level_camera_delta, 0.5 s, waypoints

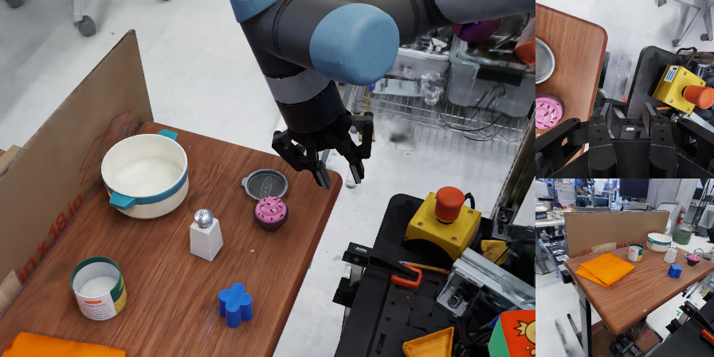R 96 658 605, 36 93 -8, 93 -36 -10, 36. Camera 764, 0 74 67, 100 0 0

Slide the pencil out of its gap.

R600541437497532473476
